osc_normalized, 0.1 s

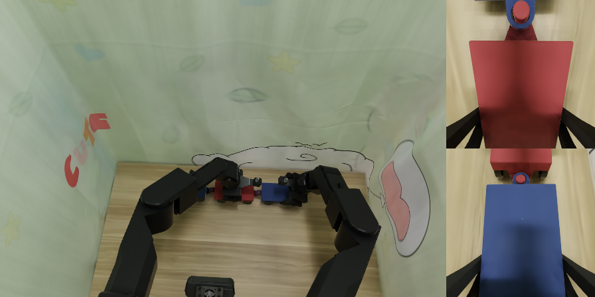R 508 -229 35, 1 60 -80, 100 -1 0, 72. L 511 -47 35, 0 -13 -99, -100 2 0, 72. Camera 10 -37 1319, 47 3 -88, 5 -100 -1

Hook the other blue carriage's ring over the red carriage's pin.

[-0.002, -0.001, -0.007, 0.004, 0.010, 0.000, -0.99, 0.003, 0.013, -0.007, 0.016, -0.001, 0.013, -1.00]
